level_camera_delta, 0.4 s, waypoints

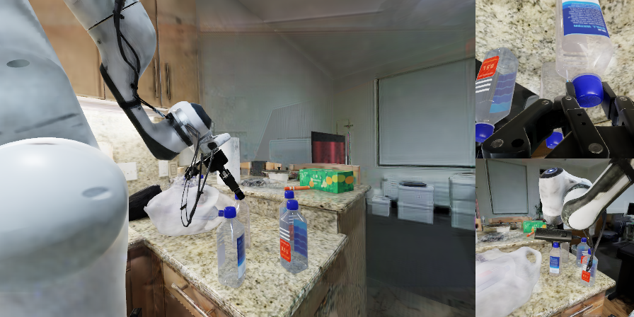R 1 145 638, 54 84 8, -14 0 99, 31. Camera 319, 0 4 100, 100 4 0

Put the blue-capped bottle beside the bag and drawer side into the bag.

R509468517500505520470
